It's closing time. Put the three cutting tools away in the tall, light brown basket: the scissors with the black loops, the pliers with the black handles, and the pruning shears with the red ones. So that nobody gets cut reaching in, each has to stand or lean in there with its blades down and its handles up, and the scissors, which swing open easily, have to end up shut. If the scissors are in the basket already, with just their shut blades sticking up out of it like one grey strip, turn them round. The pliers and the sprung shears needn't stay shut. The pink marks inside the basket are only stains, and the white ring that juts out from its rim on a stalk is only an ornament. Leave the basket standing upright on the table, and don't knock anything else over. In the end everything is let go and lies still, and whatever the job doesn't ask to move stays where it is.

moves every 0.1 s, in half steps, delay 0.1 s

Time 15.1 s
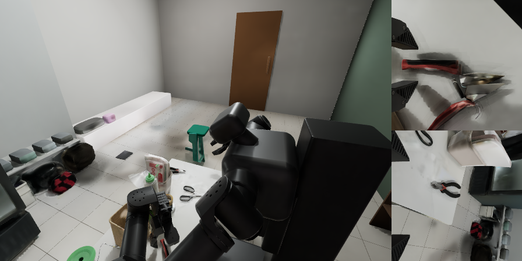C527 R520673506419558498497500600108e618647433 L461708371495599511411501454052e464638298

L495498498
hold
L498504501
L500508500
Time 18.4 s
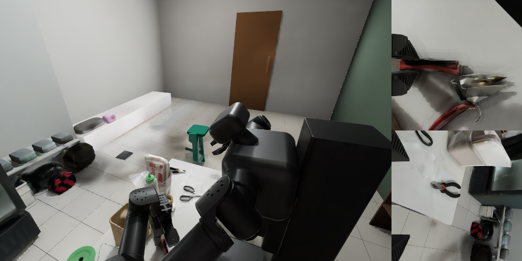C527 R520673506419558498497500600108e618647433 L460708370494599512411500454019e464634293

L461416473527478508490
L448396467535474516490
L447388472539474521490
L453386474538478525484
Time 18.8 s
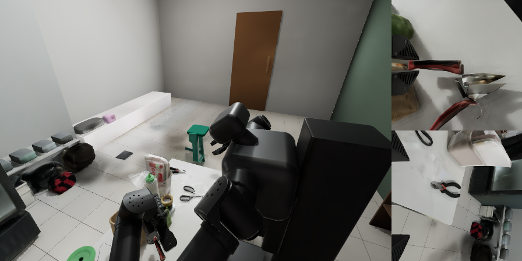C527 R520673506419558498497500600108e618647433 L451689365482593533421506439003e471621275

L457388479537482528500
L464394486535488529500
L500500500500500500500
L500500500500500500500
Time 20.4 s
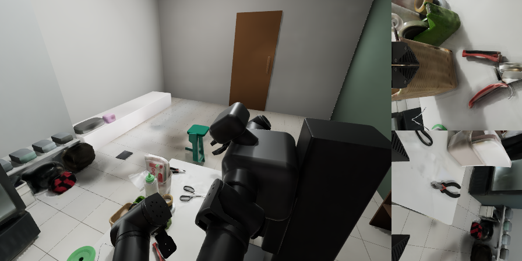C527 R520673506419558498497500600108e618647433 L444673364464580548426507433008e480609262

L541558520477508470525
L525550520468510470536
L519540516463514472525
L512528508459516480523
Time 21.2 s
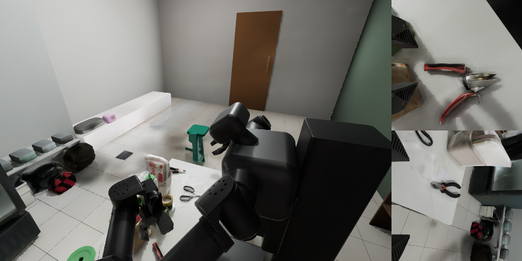C527 R520673506419558498497500600108e618647433 L454688366494599511418501442057e460627292

L502506499e491482499
L496498495
hold
hold
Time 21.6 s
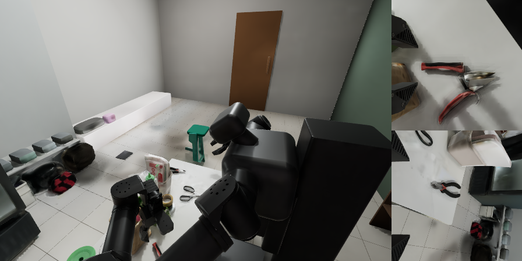C527 R520673506419558498497500600108e618647433 L454689366494599510418501443057e460626292

L500520500
L500540500
L503568501499498498495
L503584501499498498495
L506576500e514530507
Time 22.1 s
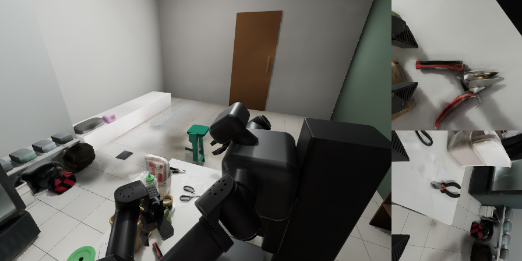C527 R520673506419558498497500600108e618647433 L453701366493599510418500442054e461630293

L506558500
L503538501
L504528500
L500512500
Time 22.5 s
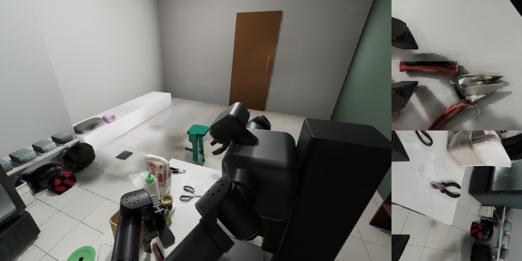C527 R520673506419558498497500600108e618647433 L454709366493599510418500442053e463633294

L502504499
hold
hold
L500504500
L500508500
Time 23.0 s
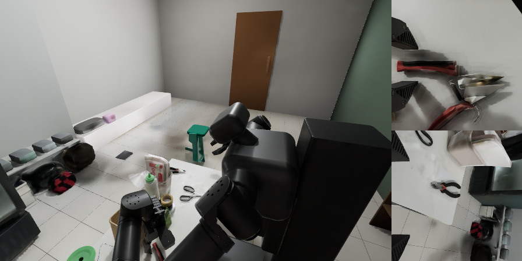C527 R520673506419558498497500600108e618647433 L454710366494599510419500442053e464634294

L500510500
L501508502
L501508502
L500500500
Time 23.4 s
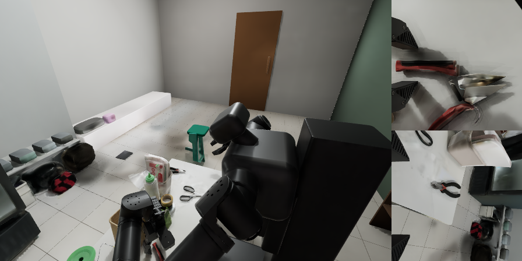C527 R520673506419558498497500600108e618647433 L454711367493599510418500442053e464635294

L500500500
hold
hold
hold
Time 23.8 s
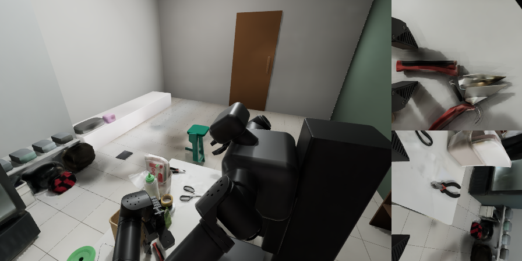C527 R520673506419558498497500600108e618647433 L454711367494599510419501442053e464634294

hold
L497496499
L495492498
L496494500501500502479
L497496499501500502479
L499498498500500500460
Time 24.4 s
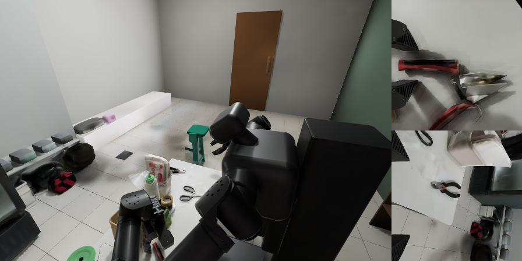C527 R520673506419558498497500600108e618647433 L453710367493599510418500442038e463634294

L497498499500500500462
L497498499500500500472
L499500498500500500482
L500500500500500500482
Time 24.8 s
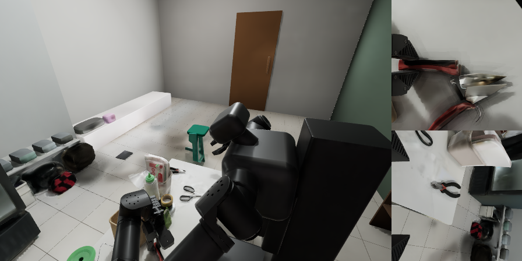C527 R520673506419558498497500600108e618647433 L453710367493599510418500442019e463634294

L500500500500500500482
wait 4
L500494500
L500490500
L500482500
L502476499
L500478500
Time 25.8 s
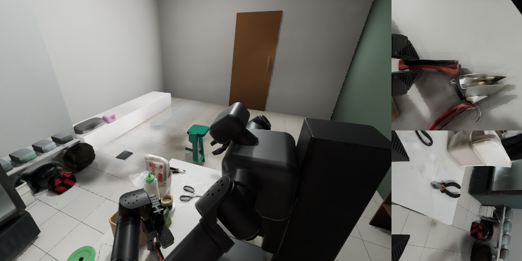C527 R520673506419558498497500600108e618647433 L453707366494599510419501442019e463633294

L501484502
L501490502
L500496500
hold
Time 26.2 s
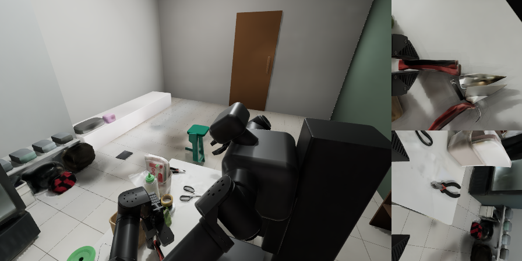C527 R520673506419558498497500600108e618647433 L453705366494599510418500442019e462632293

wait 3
L501488502
L500476500
L493440499506498504490
L488408498510496509490
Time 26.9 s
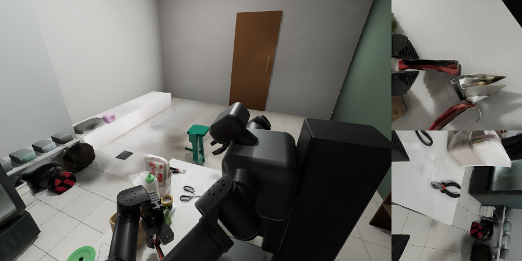C527 R520673506419558498497500600108e618647433 L454700366494599511419501442019e462629291

L476386499518496517490
L472380501524496521490
L470380501529496525490
L469382504534498530490
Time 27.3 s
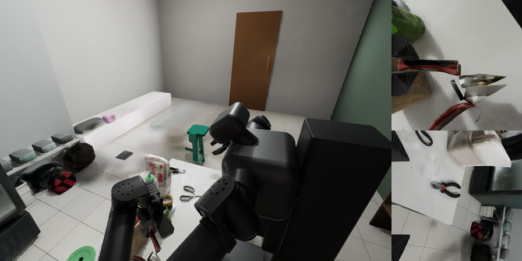C527 R520673506419558498497500600108e618647433 L449677366481595526421500439019e465619280

L470392506535500533490
L473398507537504532490
L478410509536506531490
L478420509534506531490
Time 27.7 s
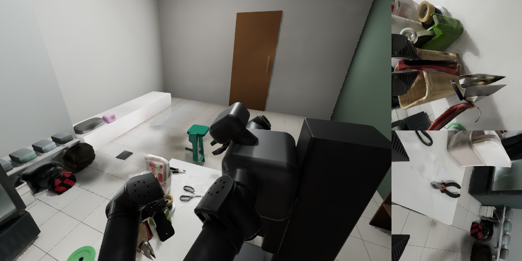C527 R520673506419558498497500600108e618647433 L443656368462578550420499440019e476605265

L486430512534510530490
L489436511532512530490
L493444514533514528490e606372470
L498452516534516525490e583414486
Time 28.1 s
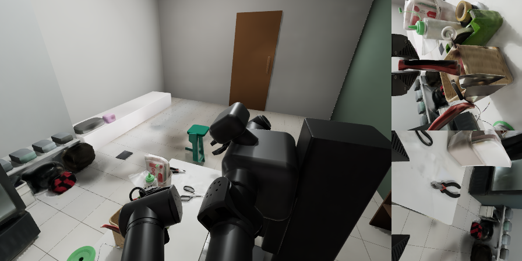C527 R520673506419558498497500600108e618647433 L438639372452548573415494448019e496584253

L499460518536518524490
L498462520539520523490
L494464522542520519490
L487468522542520519490
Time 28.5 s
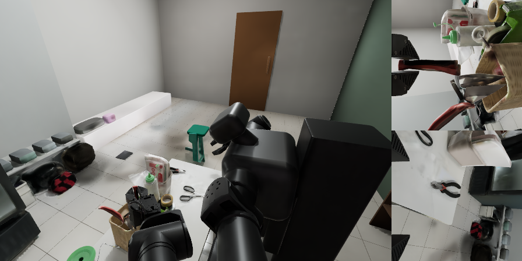C527 R520673506419558498497500600108e618647433 L438630377458520588409491459019e501581252

L492476527540520518490
L493484526539520517490
L495498519528514510490
L494514511516508507490
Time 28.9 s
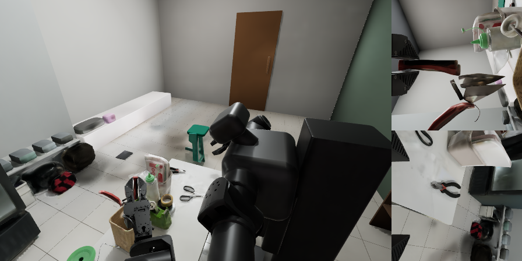C527 R520673506419558498497500600108e618647433 L438625383470491595405489469019e494592252

L496510506508504503490
L496504502
hold
hold
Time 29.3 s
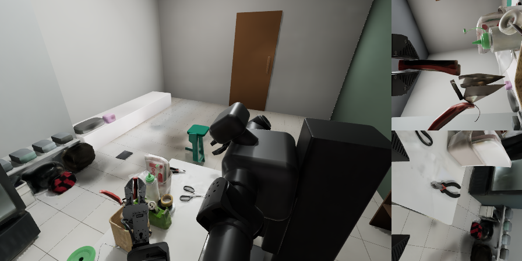C527 R520673506419558498497500600108e618647433 L438626383472488595405488471019e491597254

hold
L500510500497504499490
L502520499496508500490
L499552498
L497576499
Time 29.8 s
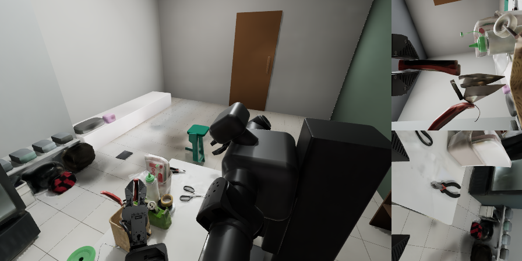C527 R520673506419558498497500600108e618647433 L438630383476489596404487475019e489600254

L499600498
L499600498
L499598498
L499594498
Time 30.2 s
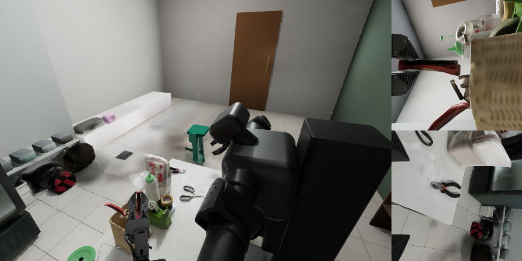C527 R520673506419558498497500600108e618647433 L438650384476489596404488475019e485610258

L499572498
L499550498
L497530499
L499526498
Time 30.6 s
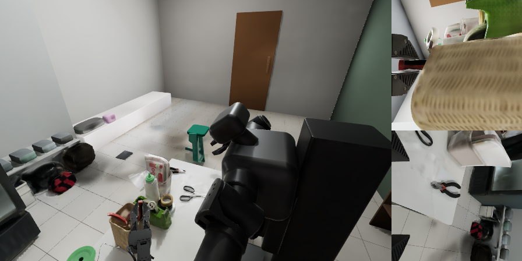C527 R520673506419558498497500600108e618647433 L438661383476490596404488474019e483618261

L500518500
L500512500
L500504500
hold
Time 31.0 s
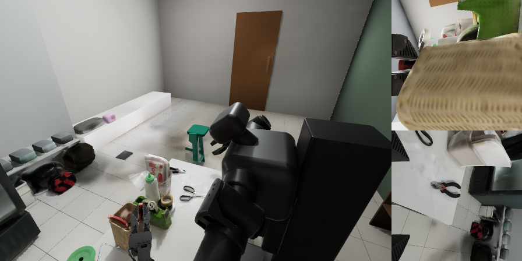C527 R520673506419558498497500600108e618647433 L438663383475490596404488474019e483619262

hold
hold
L501500502500500500514
L500500500500500500512
L500500500500500500510
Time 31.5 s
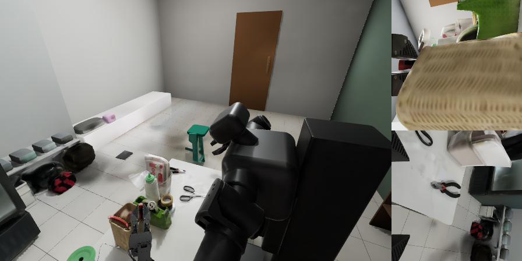C527 R520673506419558498497500600108e618647433 L438663383476490596404488474027e483619262

hold
hold
hold
hold
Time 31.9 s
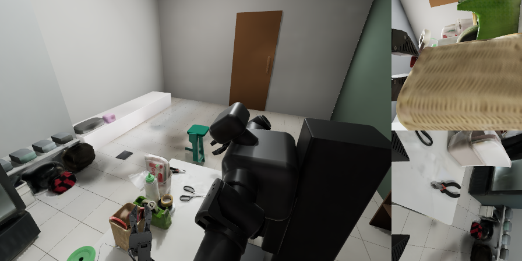C527 R520673506419558498497500600108e618647433 L438663383476490596404488474029e483619262

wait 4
R481504501502498499500 L501494493
R461508501504496500500 L504488483
R424516503518482501500 L510474466
R397526507530470501500e491494584 L513462454
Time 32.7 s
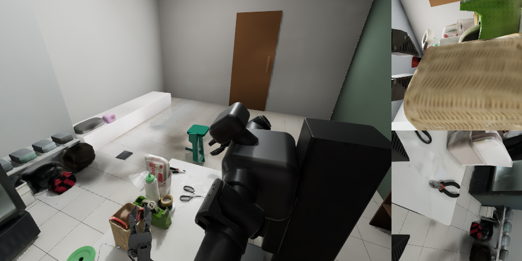C527 R513675507419559498493494600108e617648439 L439661380475490596404488474029e485615260

R386530505537460500500e485488606 L514460449
R391536503540456497500 L515462453
R395534506542454496500 L514476466
R396530505543452495500 L511484478
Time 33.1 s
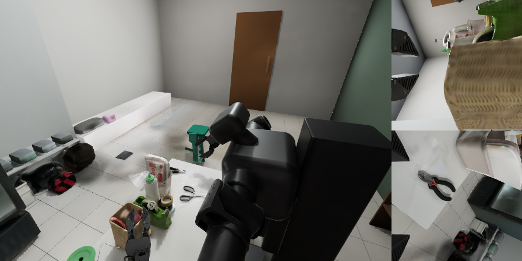C527 R491681508421561491464466587108e611646458 L440653371475490596404488474029e488607256

R402528508545452495500 L509494490
R405526506545452495500 L505498496
R410524506545452493500 L504502498
R414522507546452492500 L504502498
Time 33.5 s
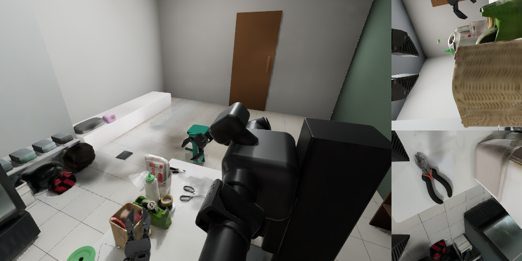C527 R472687509428568486437445555108e598641478 L441652370475489596404488474029e489605255

R421518506546450492500
R427516506546450490500
R432512508546454490494
R435506505544454491494
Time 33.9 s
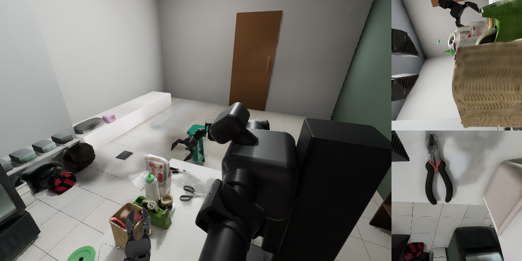C527 R458692510438577487421439510107e580634491 L441652369475490596404488474029e489605255

R442504500543452489493
R445500503543452489495
R447496498540450488495
R451496492540450486500
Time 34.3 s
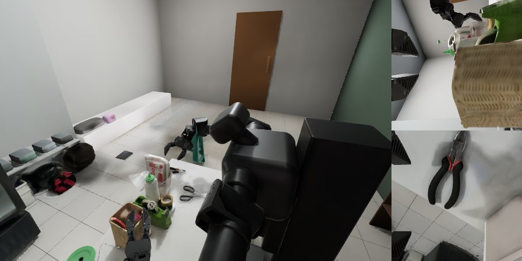C527 R450695509451587492421451464100e561630496 L441652369475490596404488474029e489605255

R461490490540448486495
R471488486540444486500
R486484482537442485494
R498480475534442484500
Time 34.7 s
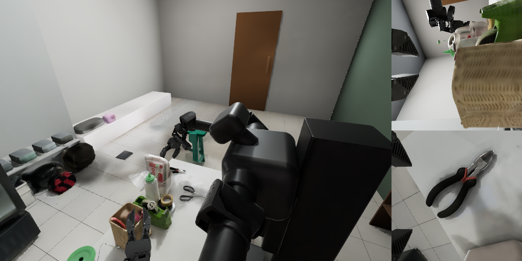C527 R447694506465593501443479421094e543624496 L441652369475490596404488474029e489605255

R524476469531440485495
R541474462526438485500
R562474462521444487500
R574472464514452492500e544466529
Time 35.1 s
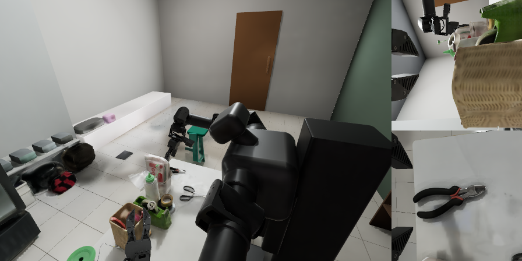C527 R454690499472596504475496403091e540619497 L441652369475490596404488474029e489605255

R564488476509468494500e549468530
R548500491507482495500
R521502494502492499500
R509502501
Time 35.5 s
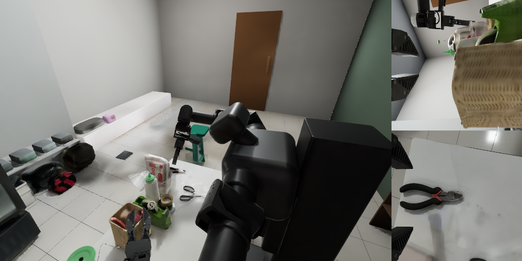C527 R464688495474596503491500400091e545615500 L441652369475490596404488474029e489605255

hold
hold
hold
R501518502500498500485
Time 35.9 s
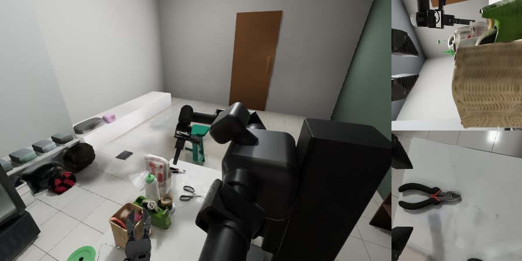C527 R464689496474596503491500400091e546616500 L441652369475490596404488474029e489605255

R499534503500498500485
R499562498499498498479
R498582494500496500486e501510497
R500574494499498498491e502504499
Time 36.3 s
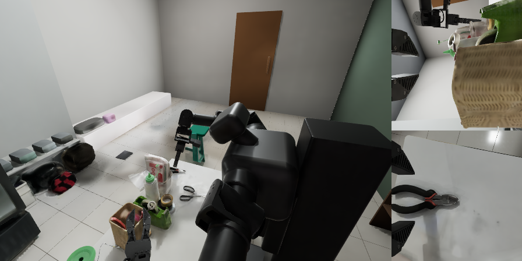C527 R462699496473596502492500400070e546618499 L441652369475490596404488474029e489605255

R508558503
R500534504
R500526496
R500516496
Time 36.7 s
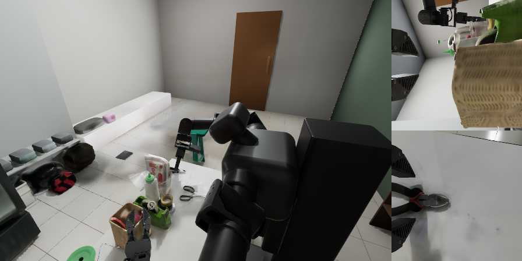C527 R463708497474597503492501400067e547619499 L441652369475490596404488474029e489605255

R498506496
R498502496
R498502496
R498502496
hold
R499504498
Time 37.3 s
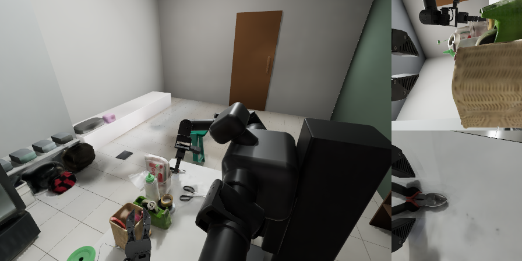C527 R463708497474597503492501400067e546619499 L441652369475490596404488474029e489605255

R499508498
R499510498
R502510499
R502510499
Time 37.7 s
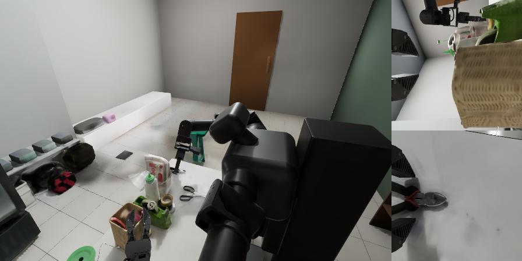C527 R463710496474597503492501400067e546619499 L441652369475490596404488474029e489605255

R502510499e502490504
R500510500e500488504
R500500500
R500500500
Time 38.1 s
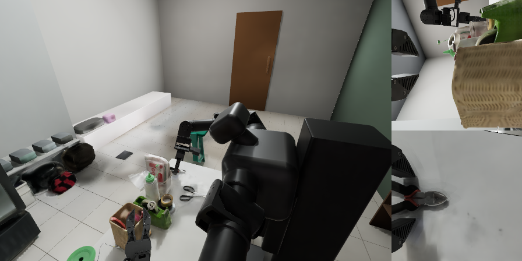C527 R462710496474596502492500400067e546618499 L441652369475490596404488474029e489605255

R500500500
hold
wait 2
R504494500
R507488501
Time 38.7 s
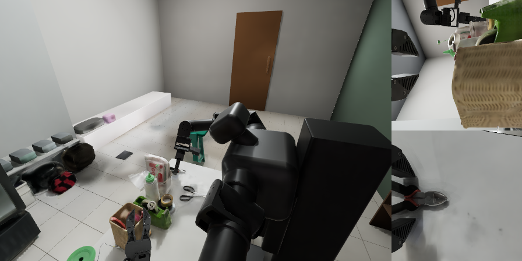C527 R463710496474597502492500400067e546618499 L441652369475490596404488474029e489605255

R503488503501500502479
R500492506501500502480
R500496504501500502460
R502498504500500500460
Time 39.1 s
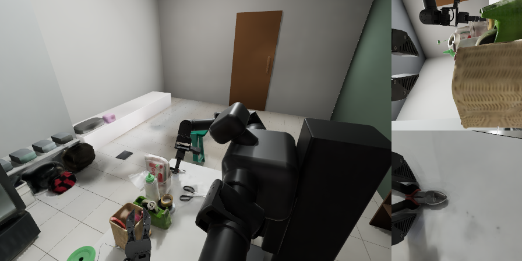C527 R463709496474596502493501400045e546618499 L441652369475490596404488474029e489605255

R502498504500500500465
R502498504500500500465
R501498502500500500465
hold
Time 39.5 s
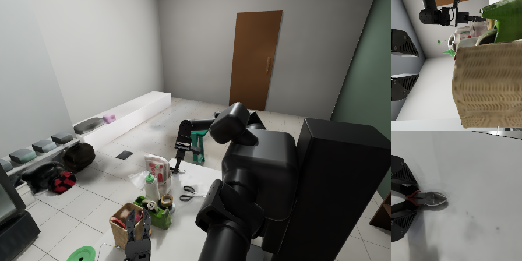C527 R464709496474597502493500400045e547617500 L441652369475490596404488474029e489605255

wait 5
R500490500
R502480499
R502472499
R502470499
R500482500
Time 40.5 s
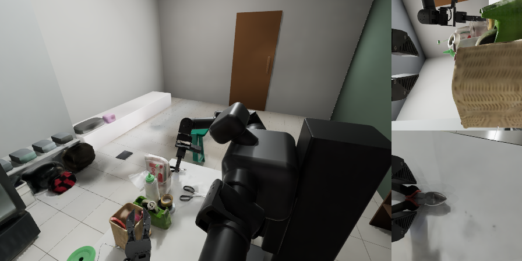C527 R465705496474597502493500400045e547616500 L441652369475490596404488474029e489605255

R496492500
hold
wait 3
R505490496499498503490 L513492501497506499500
R511482495500496504490 L524484501493510499500
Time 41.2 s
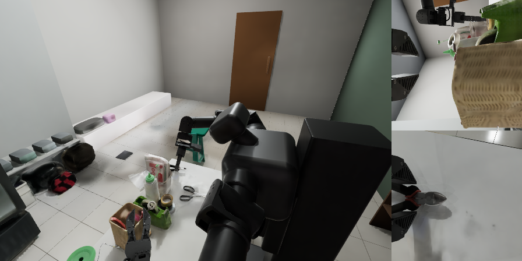C527 R465703496473596502494500400045e551614501 L443652369477491597404488476029e490602254

R542466487500486511490 L548478522479526496509
R567454475500476515490 L569474541469542493509
R586446463499466518490 L577466551467550494534
R590446451498462522490 L578472553469552493530
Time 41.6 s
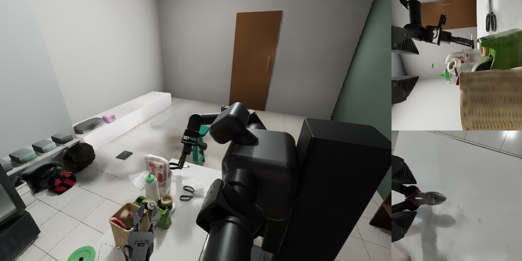C527 R476692489461592494513499401045e569603504 L457650376508515599401493509050e492595253

R588448436495458524490 L574478550474550493540
R587452426492454523490 L573484546480548493538
R574460416486454523490 L553492539490532496529
R565464409483456522490 L531498535499516498516
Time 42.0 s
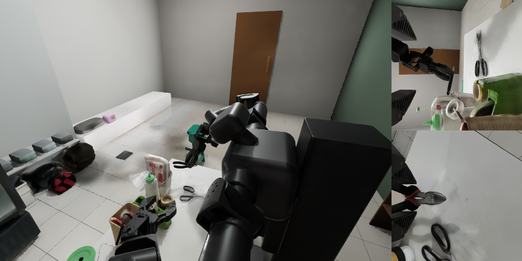C527 R487682475449582475541497409045e588588503 L469649383534526590406501535091e489596254

R551470402479458522490 L516502519502508499506
R537470394475458523490 L507498508
R519476388471458525490
R509478384469460525490e477522513
